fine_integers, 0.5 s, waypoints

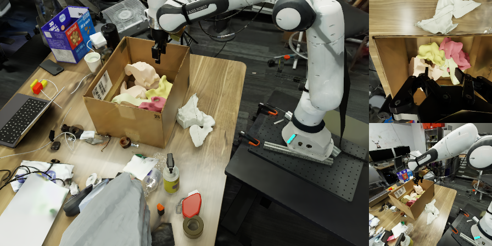R 657 146 329, 4 2 -100, -31 95 0, 68. Camera -11 924 1141, 35 -51 -78, -82 -57 0
65739,14612,32876,-4808,30580,176,6831

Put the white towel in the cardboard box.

51917,10102,31777,-1400,31315,-23,6174
